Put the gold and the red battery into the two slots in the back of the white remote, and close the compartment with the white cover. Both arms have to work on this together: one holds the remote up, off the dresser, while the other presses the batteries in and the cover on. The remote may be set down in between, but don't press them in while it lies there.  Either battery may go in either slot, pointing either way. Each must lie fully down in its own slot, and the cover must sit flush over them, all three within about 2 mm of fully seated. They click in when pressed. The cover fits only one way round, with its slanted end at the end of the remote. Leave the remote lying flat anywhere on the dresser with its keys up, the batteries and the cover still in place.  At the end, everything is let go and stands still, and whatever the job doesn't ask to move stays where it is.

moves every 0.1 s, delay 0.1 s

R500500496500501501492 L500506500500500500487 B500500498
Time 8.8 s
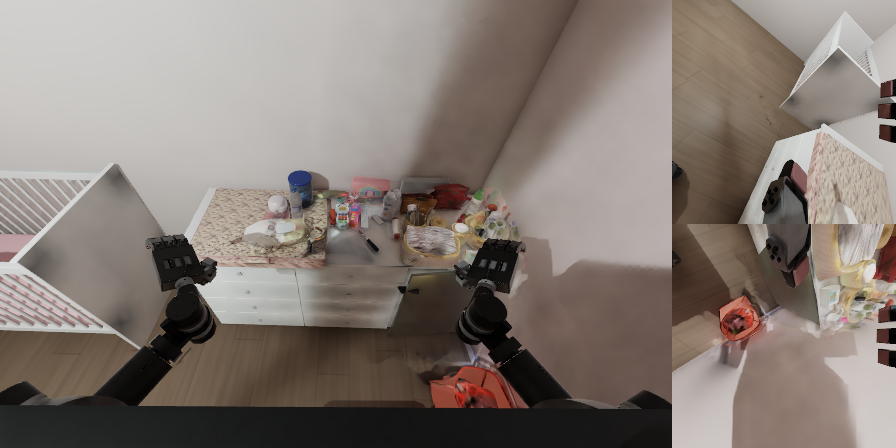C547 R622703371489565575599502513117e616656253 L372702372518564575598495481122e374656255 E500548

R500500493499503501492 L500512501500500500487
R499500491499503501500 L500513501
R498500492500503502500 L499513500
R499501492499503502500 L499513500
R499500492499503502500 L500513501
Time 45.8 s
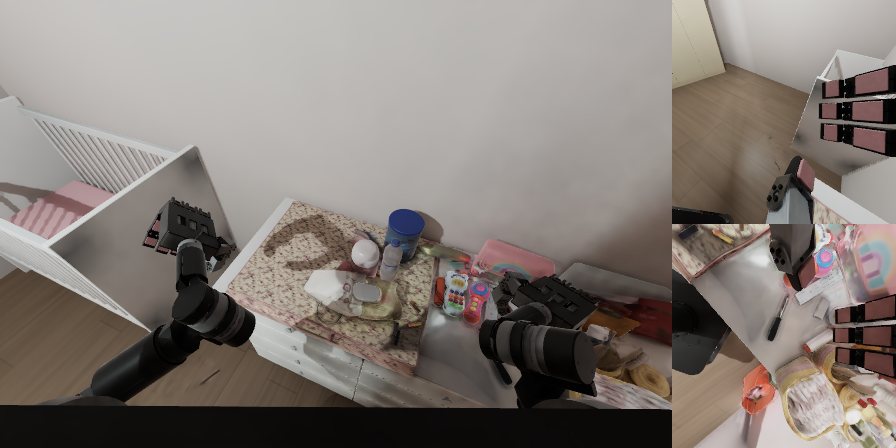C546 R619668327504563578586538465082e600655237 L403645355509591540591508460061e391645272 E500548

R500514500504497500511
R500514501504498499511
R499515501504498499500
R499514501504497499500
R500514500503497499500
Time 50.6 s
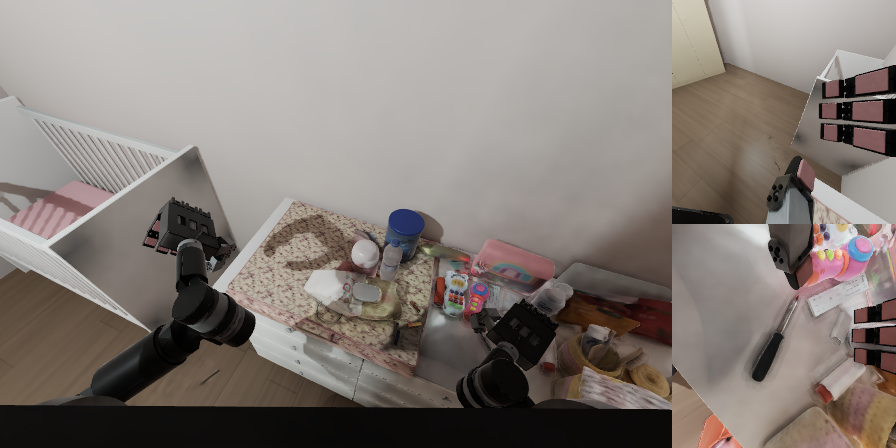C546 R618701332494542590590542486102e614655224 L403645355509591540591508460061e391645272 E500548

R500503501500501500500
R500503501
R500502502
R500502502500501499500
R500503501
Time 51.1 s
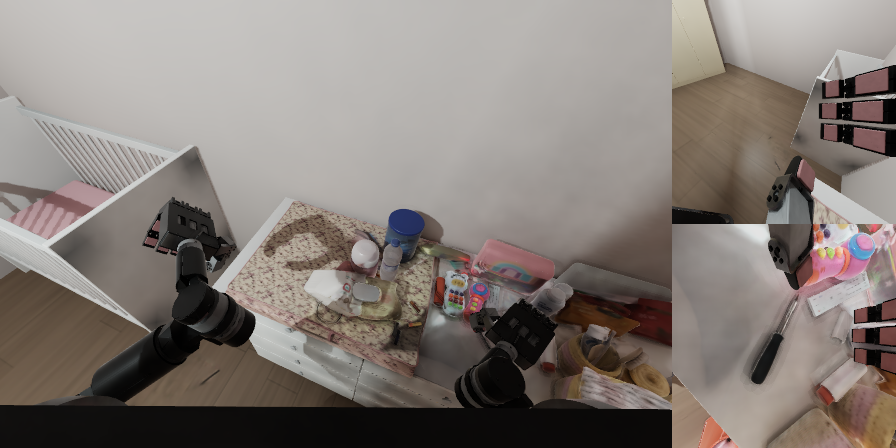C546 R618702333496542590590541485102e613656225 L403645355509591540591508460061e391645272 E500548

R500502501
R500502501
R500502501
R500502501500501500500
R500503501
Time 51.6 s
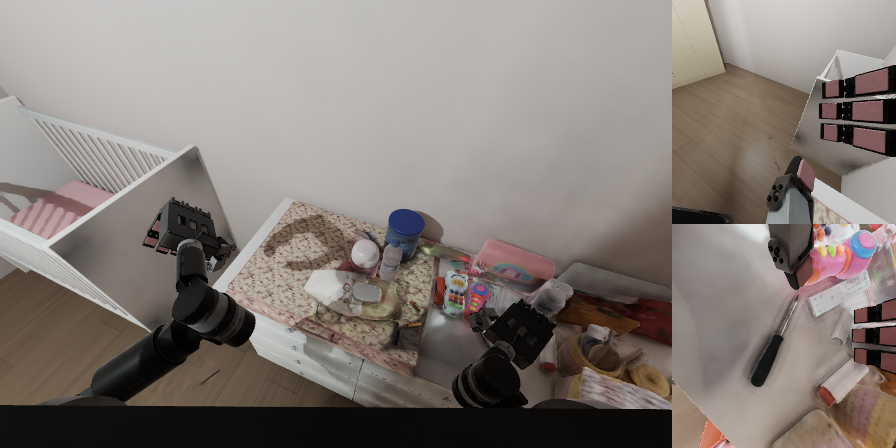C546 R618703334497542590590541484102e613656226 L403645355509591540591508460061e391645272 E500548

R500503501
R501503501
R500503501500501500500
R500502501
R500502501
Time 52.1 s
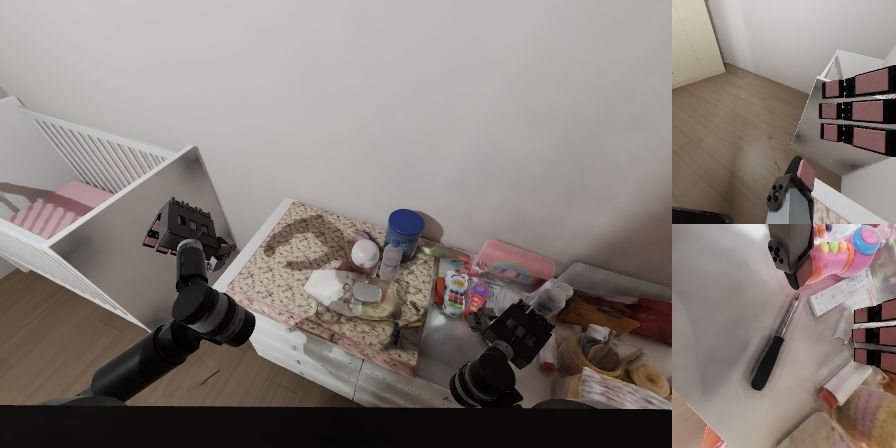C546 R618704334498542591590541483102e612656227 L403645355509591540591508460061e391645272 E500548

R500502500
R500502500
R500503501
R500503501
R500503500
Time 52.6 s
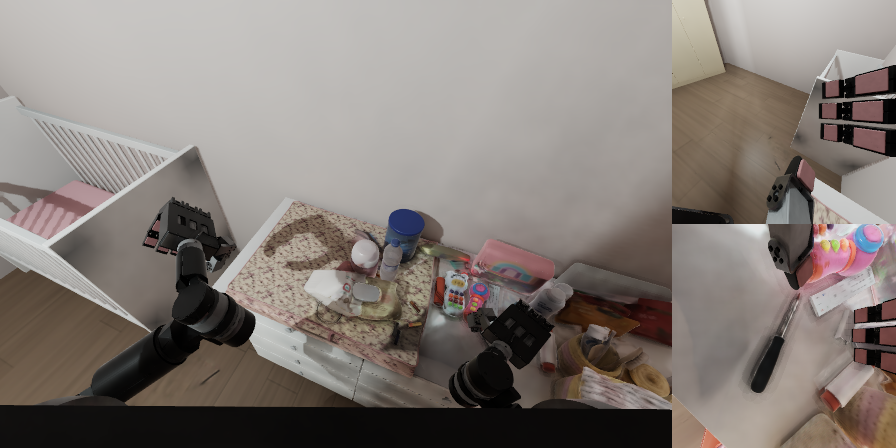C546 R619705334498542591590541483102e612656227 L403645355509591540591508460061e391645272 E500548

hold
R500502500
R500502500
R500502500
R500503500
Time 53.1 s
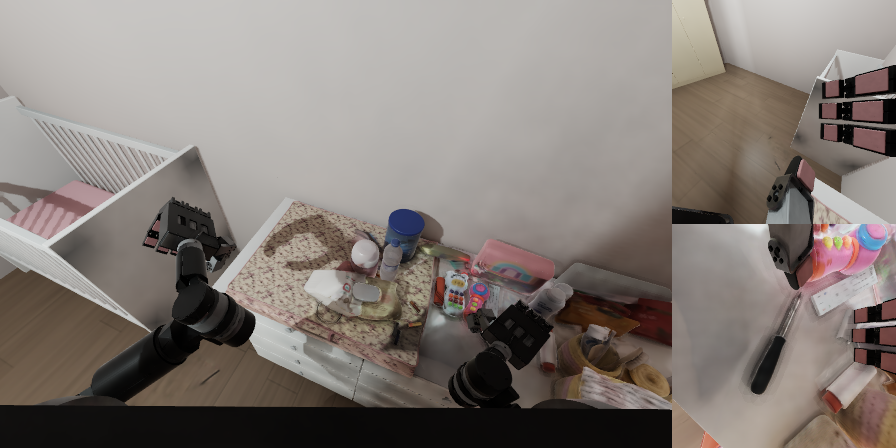C546 R619706334498542591590541483102e612656227 L403645355509591540591508460061e391645272 E500548

R500503500
R500503501
R500500500
R500500500
hold
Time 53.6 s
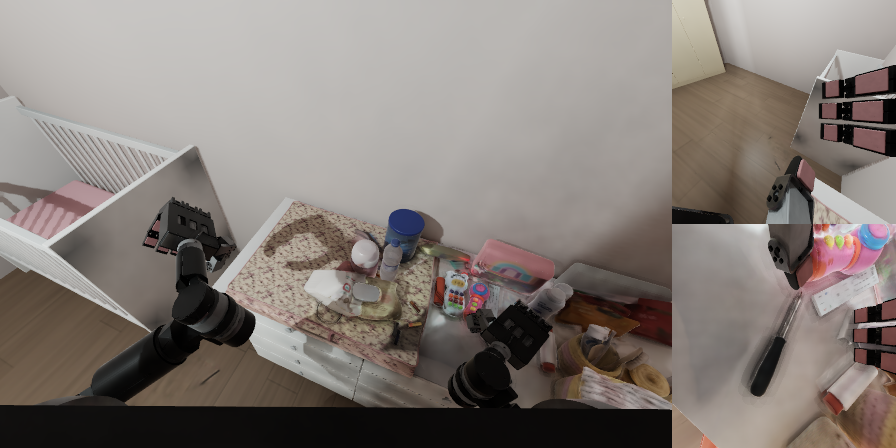C546 R619706334498542591590541483102e612656227 L403645355509591540591508460061e391645272 E500548

hold
R500502500
R500503500
R500503500
R500503500
R499502500
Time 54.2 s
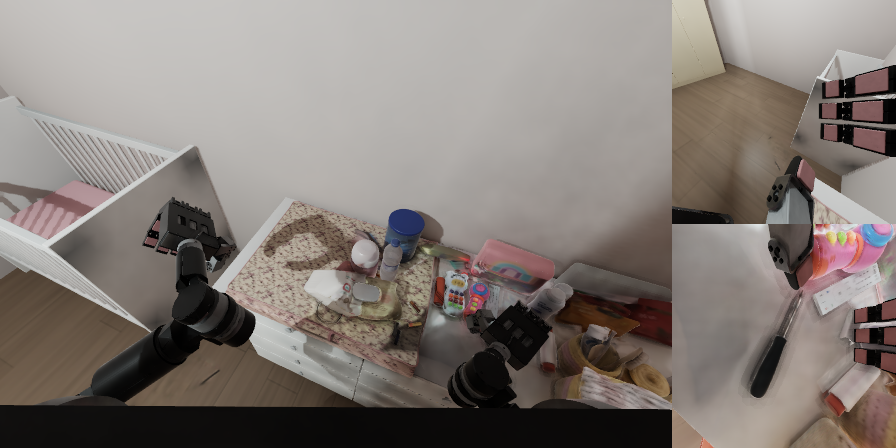C546 R619707334498542591590541483102e611656228 L403645355509591540591508460061e391645272 E500548

hold
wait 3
R500502500501501500500
R500503500
R497502495500503499500
R495501490500505499500
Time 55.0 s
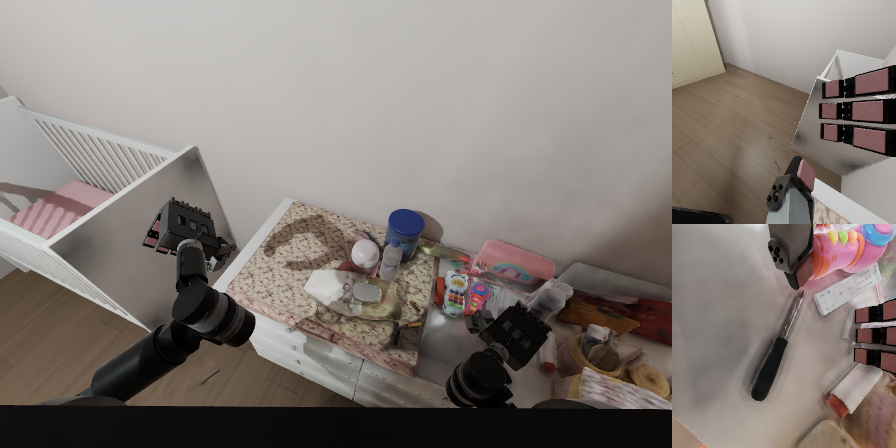C546 R618708334500541591590540482102e610656228 L403645355509591540591508460061e391645272 E500548

R493502490500504500500
R495501492500503500500
R495501493500503500500
R495502493500504501500
R496501494500503501500
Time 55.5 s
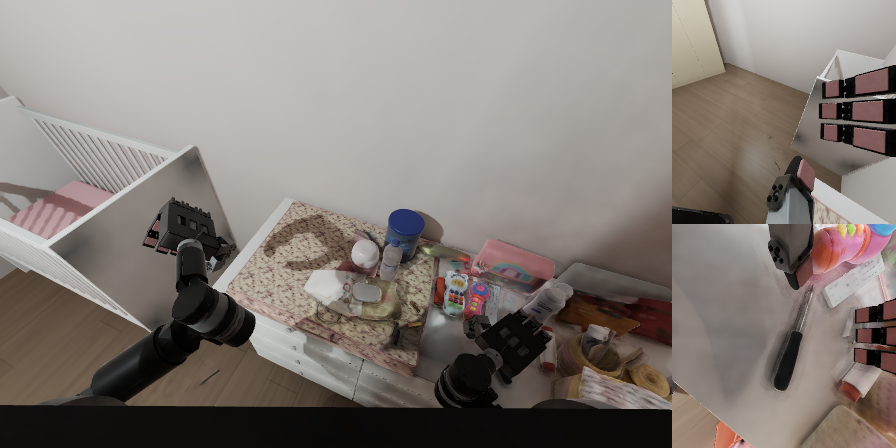C546 R616708329507541591588540475102e605656228 L403645355509591540591508460061e391645272 E500548

R497501494500503500500
R497501494
R497501496500502500500
R498501496
R497501497500501500500
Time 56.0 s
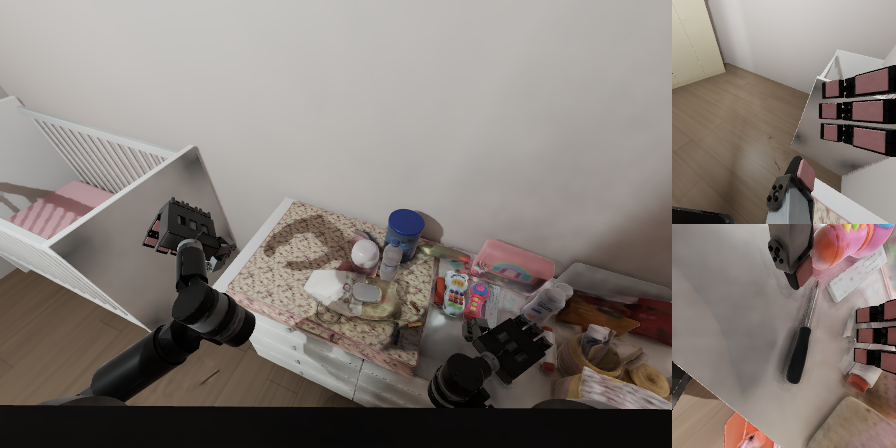C546 R614708326511541590587540471102e602656228 L403645355509591540591508460061e391645272 E500548

R498501497500502500500
R498501497
R498501497500501500500
R498501497
R498501497500501500500
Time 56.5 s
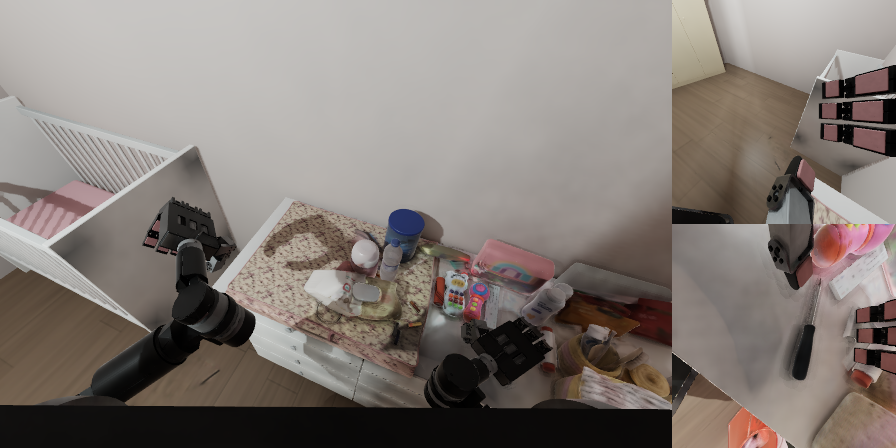C546 R613708325514541590586541469102e600655228 L403645355509591540591508460061e391645272 E500548

R499501497
R499501498500501500500
R499501498
R498501498500501500500
R499501498
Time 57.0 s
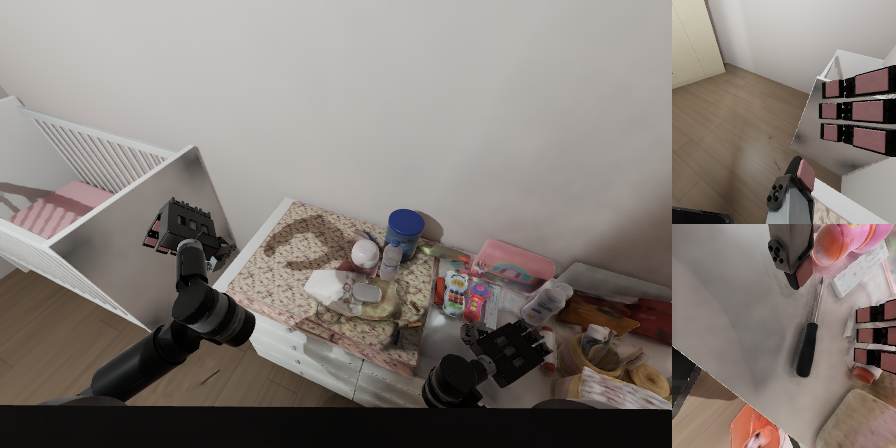C546 R612708323515541590585540467102e599655228 L403645355509591540591508460061e391645272 E500548

R499501498500501500500
R499501498
R498501498500501500500
R498501498
R499501498499501500500
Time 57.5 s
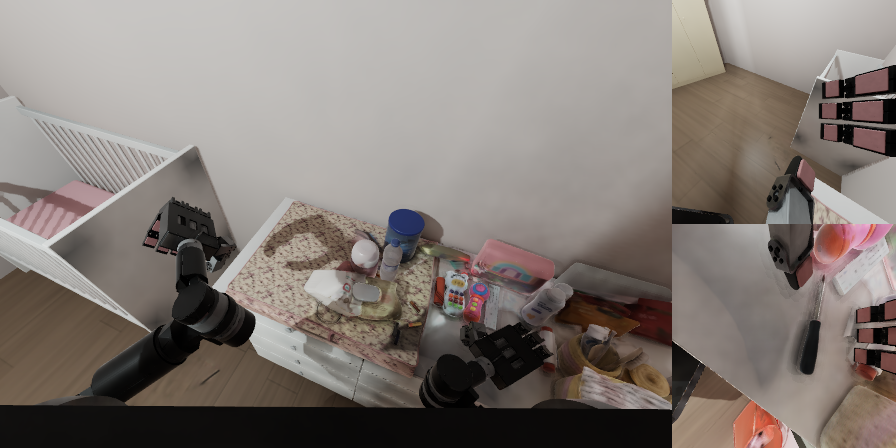C546 R612708322517541590585540465102e597655228 L403645355509591540591508460061e391645272 E500548

hold
hold
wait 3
R497501495500503500500
R494500489500505501500
R492500488500505501500
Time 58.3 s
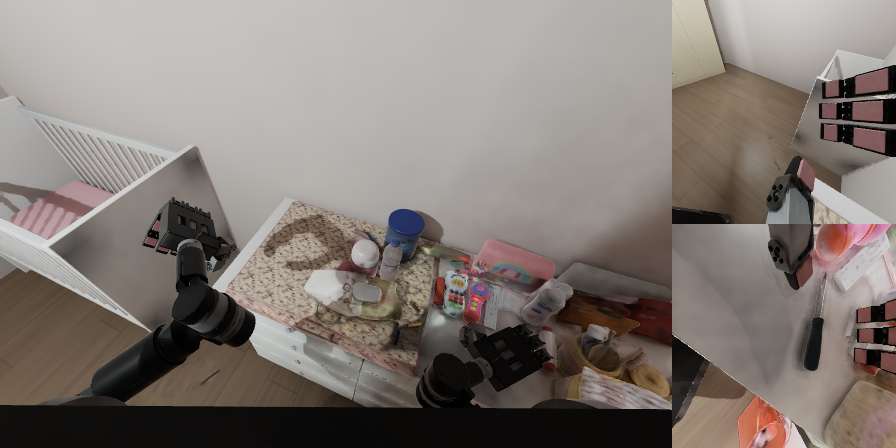C546 R611708320520541589583540462102e595655229 L403645355509591540591508460061e391645272 E500548

R495501492500504500500
R495501492500504500500
R494501489500505500500
R493501489500505500500
R495501493500503500500
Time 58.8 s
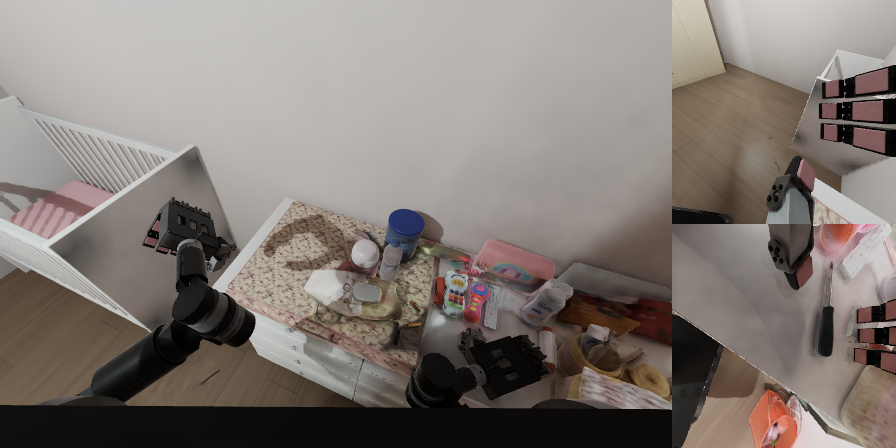C546 R608708315528541587579541455102e590654229 L403645355509591540591508460061e391645272 E500548

R495501493499504500500
R494501489499505500500
R493501490500505500500
R496501493500504500500
R498493498
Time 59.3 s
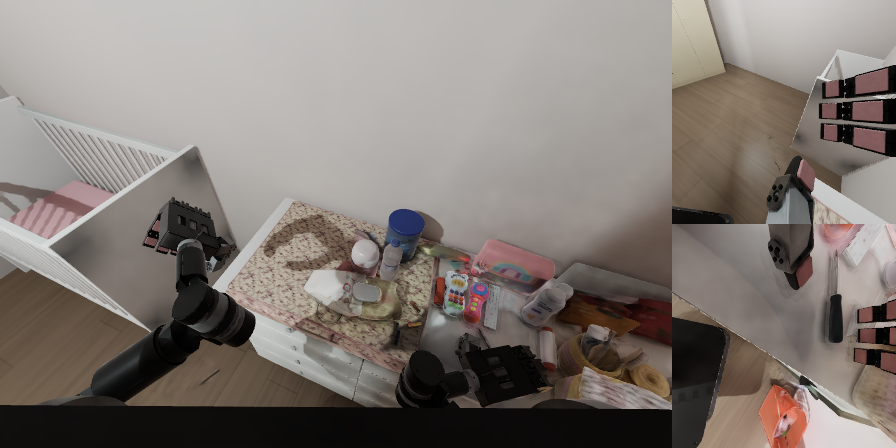C546 R605709310535541584575541448102e585653230 L403645355509591540591508460061e391645272 E500548

R500486499e507503499
R500476500500500500483e509503498
R500468501501500500483
R500482500
R500497500
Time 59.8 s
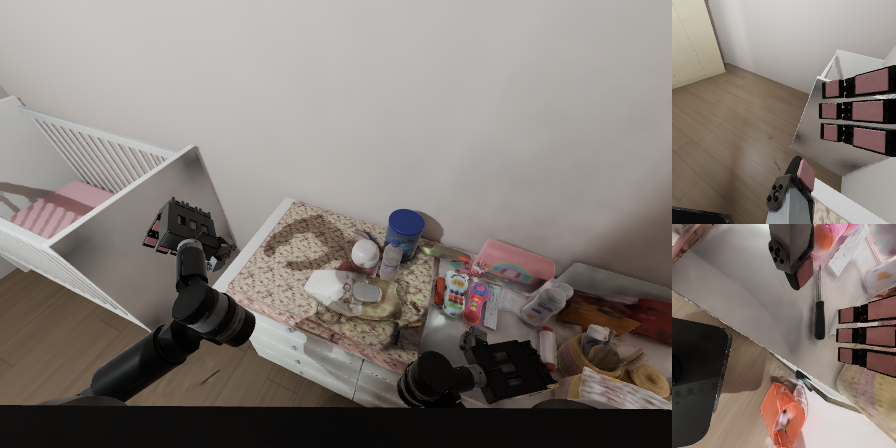C546 R605698309536542583575541447085e587653229 L403645355509591540591508460061e391645272 E500548

hold
hold
R503500501500499499500e503501499
R511500505500496497500e509502495
R522498509501493494500e518504490
R532497512501490491500e527505486
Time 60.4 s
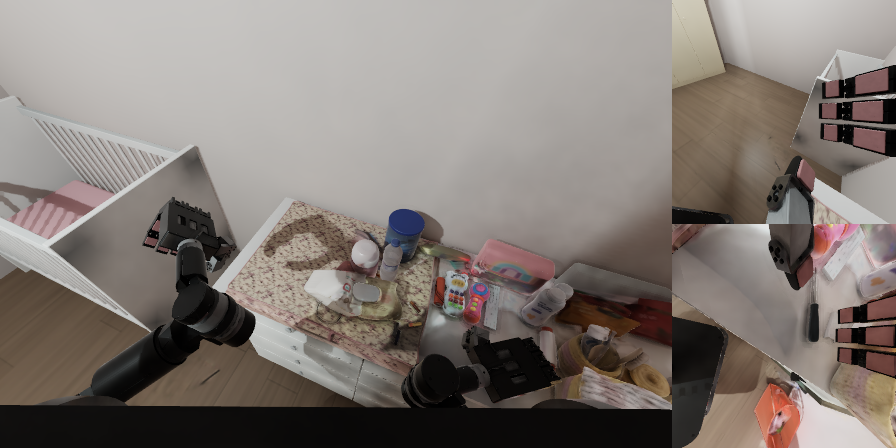C546 R608697311534540585578538451085e590653227 L403645355509591540591508460061e391645272 E500548

R538495515501486488500e535504482
R540492515500483486500e542502478
R540490515499480484500e547499474
R537490514498478483500e551495472
R531490510495476482500e555490470
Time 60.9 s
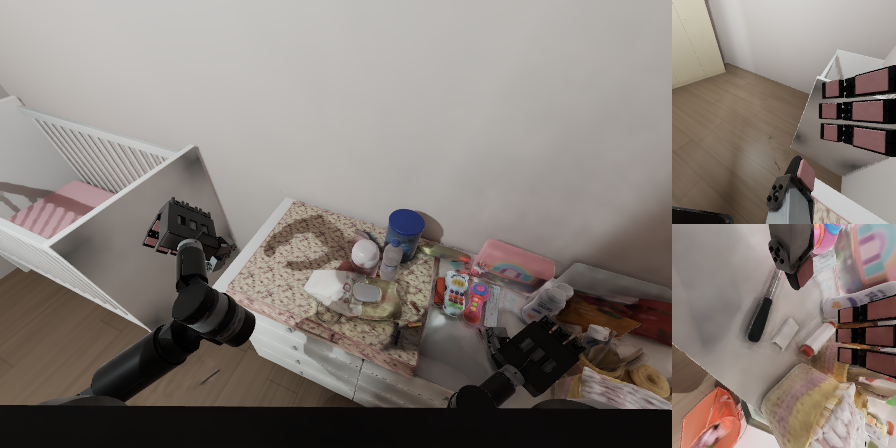C546 R628693320513534593597516481085e611654216 L403645355509591540591508460061e391645272 E500548

R523491507493473481500e557485469
R516496502491472481500e557479470
R509500495489472481500e556474472
R504505489487472481500e554470474
R501510483486473482500e551466478
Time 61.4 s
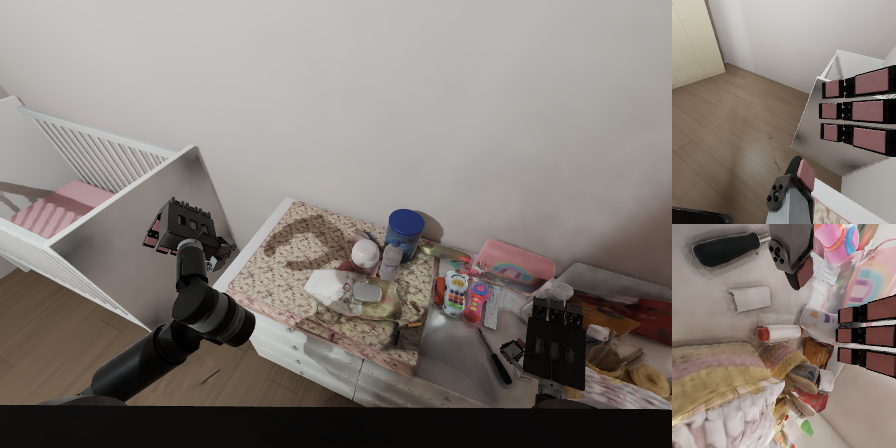C546 R636690322478551583592482535085e641643200 L403645355509591540591508460061e391645272 E500548

R499513477485475483500e547464481
R498515472485477484500e542464485
R499515470486479487500e536465488
R501514471487482489500e530468491
R502512474489486490500e523474495
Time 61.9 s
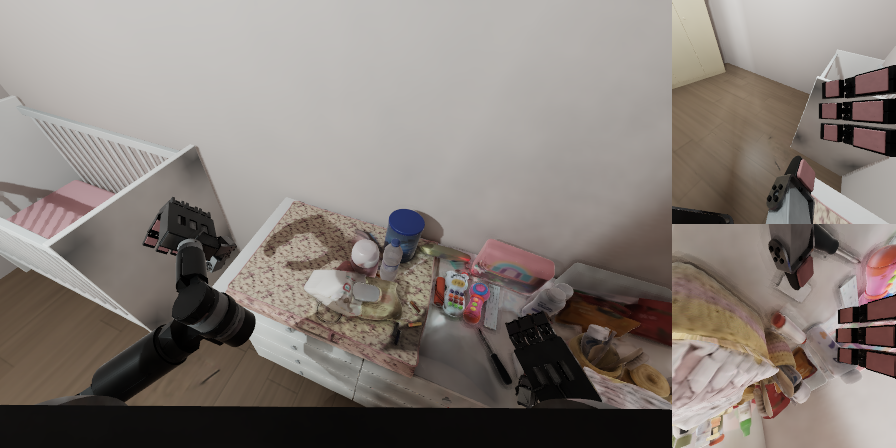C546 R634698308465579551559476577085e664625191 L403645355509591540591508460061e391645272 E500548

R502509480492490493500e516481497
R501505488496494496500e509489499
R501502496e503497500
hold
hold
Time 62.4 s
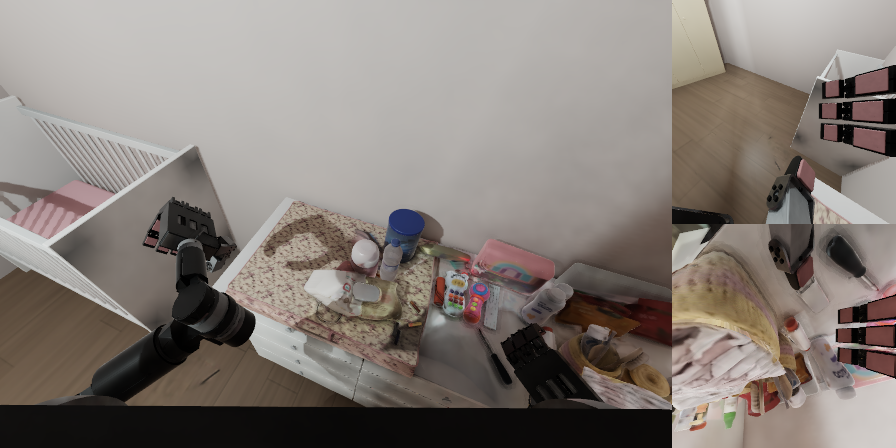C546 R635701301467586538546480586085e670617189 L403645355509591540591508460061e391645272 E500548

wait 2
R500501501
R501502501
R501502501
R501502501
R501502502
R501502502500499500500
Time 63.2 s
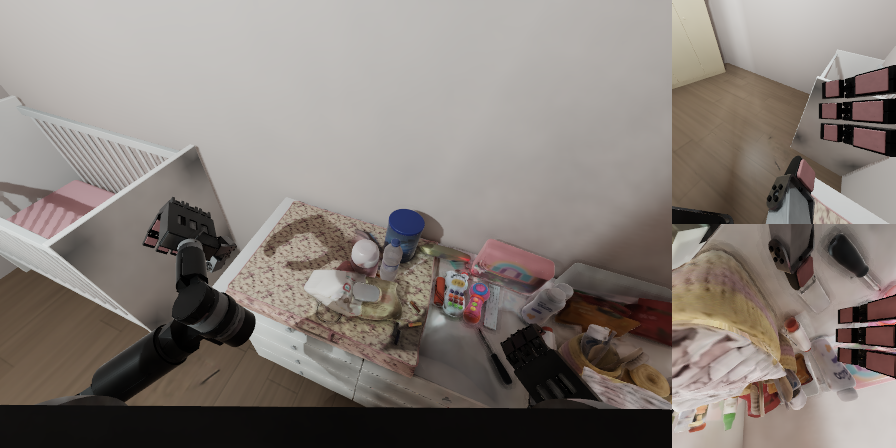C546 R635702301467586538546480586085e670618190 L403645355509591540591508460061e391645272 E500548

R501502501
R502502501
R501502502
R501502502
R501502501500499500500
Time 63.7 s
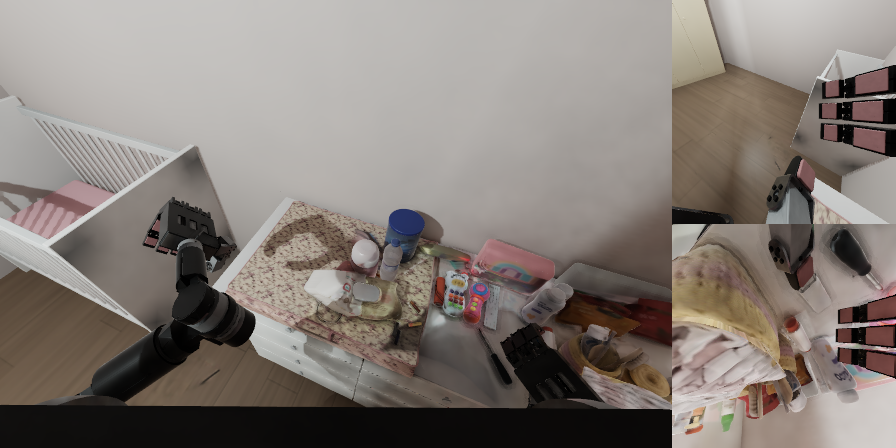C546 R636703302467586538545480587085e671618191 L403645355509591540591508460061e391645272 E500548

hold
R501501502
R501502502
R501502501
R501502501500499500500
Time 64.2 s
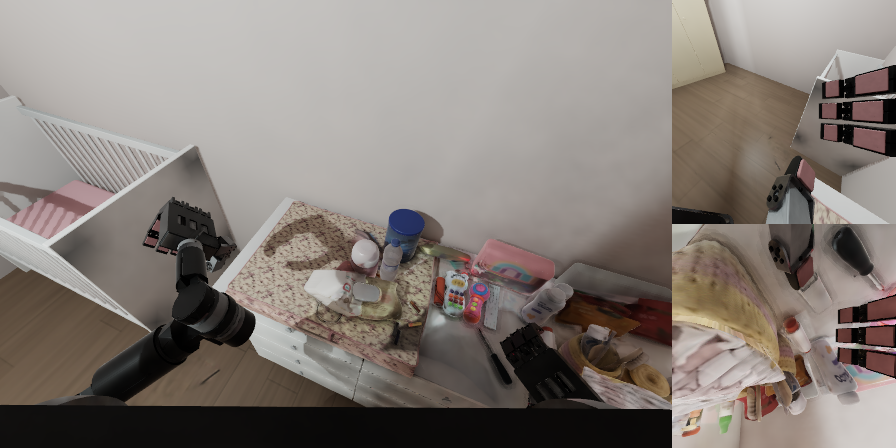C546 R636703302466586537545480587085e672618192 L403645355509591540591508460061e391645272 E500548

R501502502
R502502502
R501502501
R501502502
R501502502500499500500
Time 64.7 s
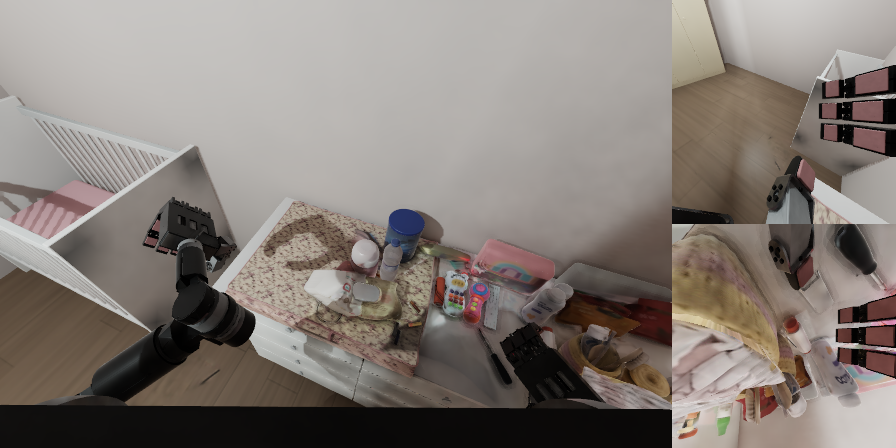C546 R637704303466586537544480588085e672618193 L403645355509591540591508460061e391645272 E500548

R501502501
R501502501
R501502501
R501502502
R501502502
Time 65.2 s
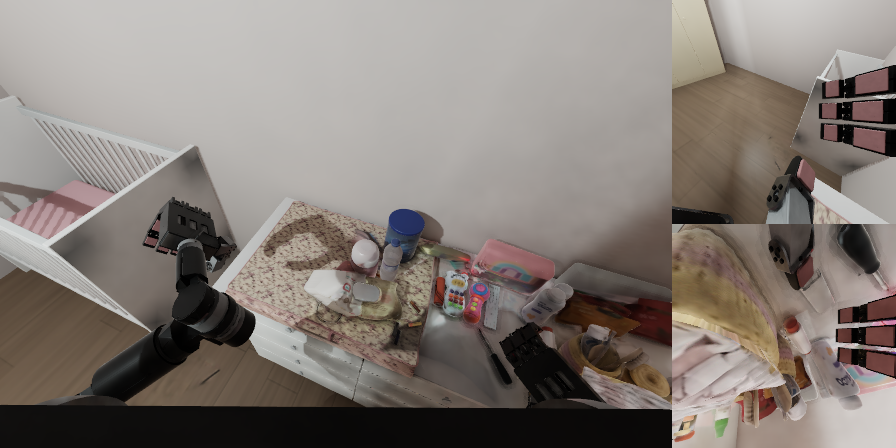C546 R637705304466586537543480588085e673619194 L403645355509591540591508460061e391645272 E500548

R501502501
R500502501500499500500
R500502502
R501502502
R501502502
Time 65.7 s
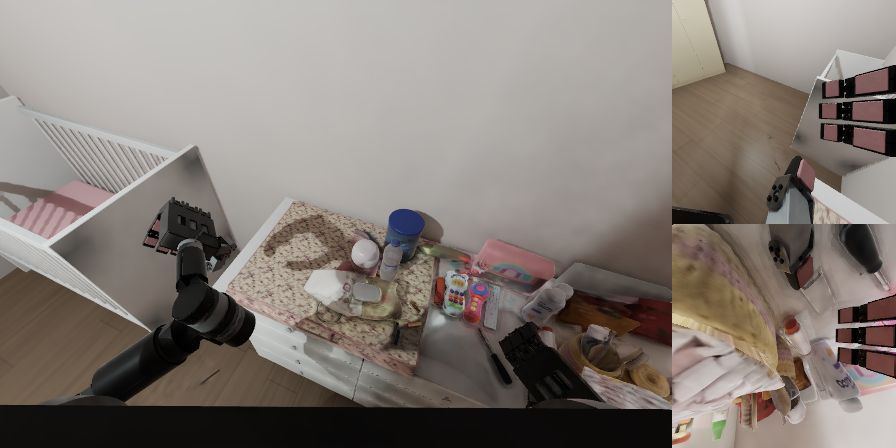C546 R637706304465586536542480588085e673619195 L403645355509591540591508460061e391645272 E500548

R501502502
R500502502
R500502501
R500502501
R500502502
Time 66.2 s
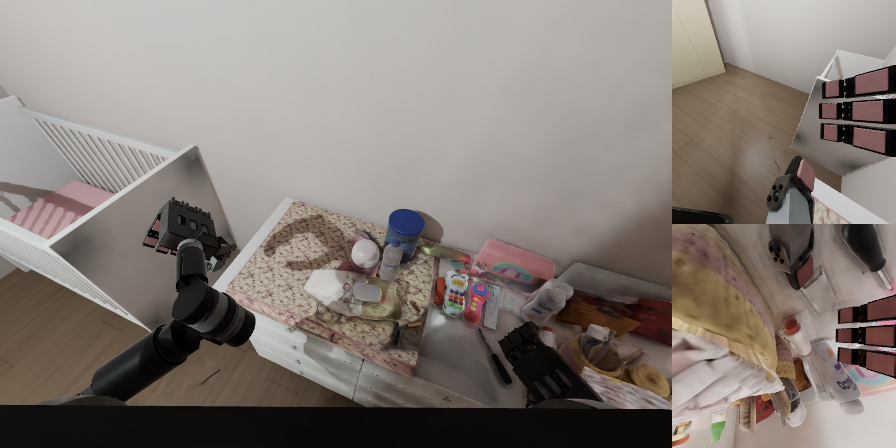C546 R638707305465586536542480588085e673620196 L403645355509591540591508460061e391645272 E500548

R500502502
R500502502
R500502502
hold
R500501501
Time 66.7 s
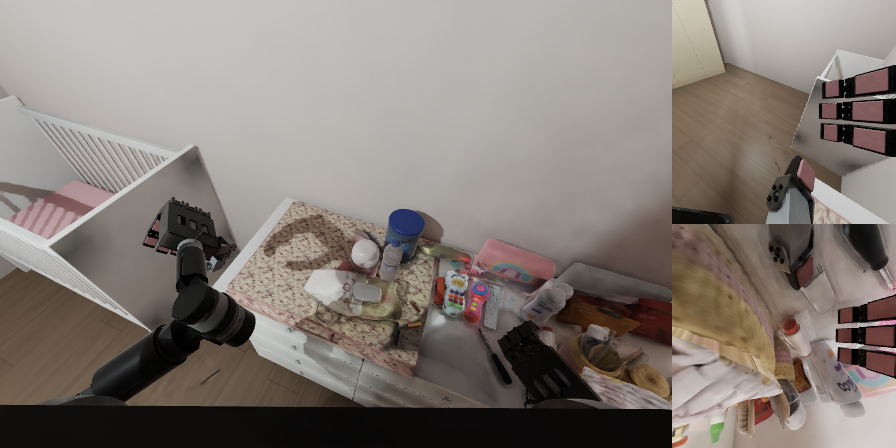C546 R638708306465586536542480588085e673620196 L403645355509591540591508460061e391645272 E500548

R500502502
R500502502
R500502501
R500502501
R500502502
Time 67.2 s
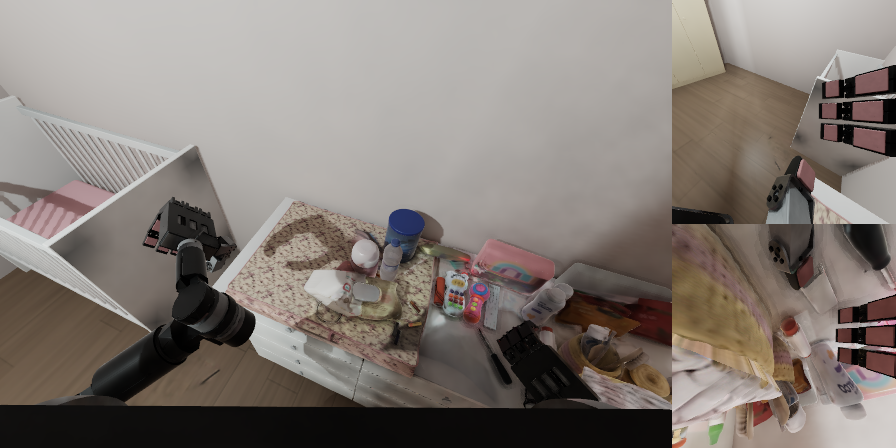C546 R638708306465586536542480588085e673621197 L403645355509591540591508460061e391645272 E500548

R500502502
R500502501
R500500500
hold
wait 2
R500501500500500500484
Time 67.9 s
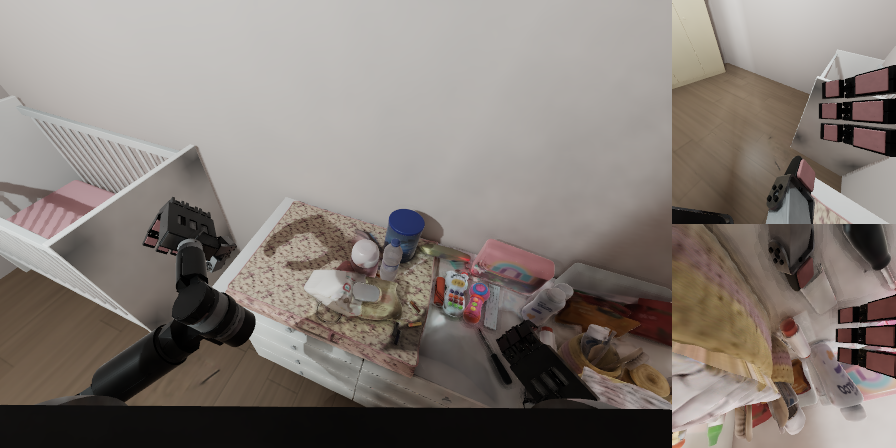C546 R638709307465586536542480588085e672621197 L403645355509591540591508460061e391645272 E500548

R500501500500500500484
hold
hold
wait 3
R500500500500500500487
R500500500500500500487
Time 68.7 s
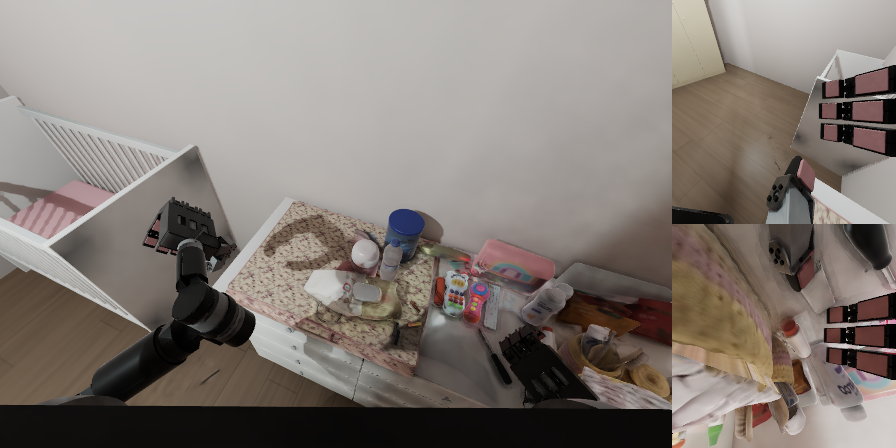C546 R638709307465586536542480588062e672621197 L403645355509591540591508460061e391645272 E500548

hold
hold
hold
R500493500
R500486500
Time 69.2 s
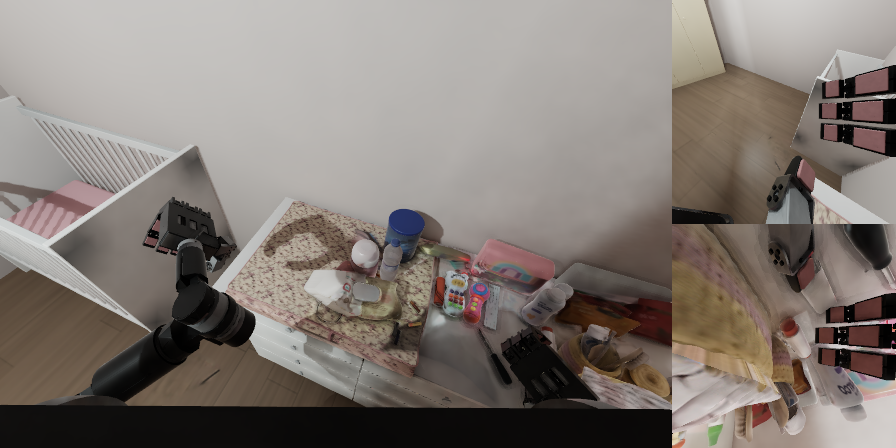C546 R638708307465586536542480588055e673621197 L403645355509591540591508460061e391645272 E500548

R500474500
R500463500
R501478500
R501497499
hold
